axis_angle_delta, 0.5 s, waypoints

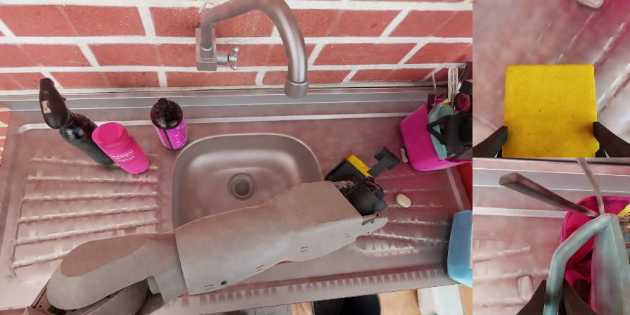R 567 -484 124, 49 0 -87, 0 -100 0, 12. L 469 -280 52, 37 -44 -82, -76 -65 0, 63. Camera 349 82 662, 30 -13 -94, -10 -99 10

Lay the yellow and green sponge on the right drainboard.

right rotation: -0.09 0.20 0.98 0.1; gripper: 0.4
left position: 0.4 -2.3 -2.6; rotation: 0.90 0.21 -0.39 0.5; gripper: 5.6
